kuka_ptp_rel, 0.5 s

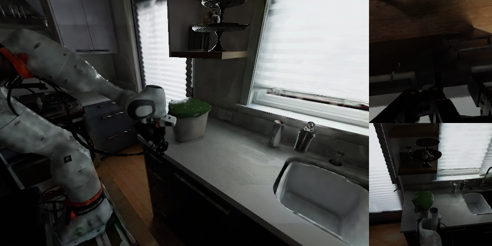R joints -7 -31 0 -161 2 130 -3, 342 -35 58, -1 2 -100, 8 100 2, 36. Camera 5 -587 541, 61 66 -44, 73 -68 -1

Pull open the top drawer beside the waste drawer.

PTP_REL {A1 0.26, A2 -0.30, A3 0.22, A4 -0.19, A5 -0.04, A6 -0.28, A7 0.04}
GRIP(35.1)
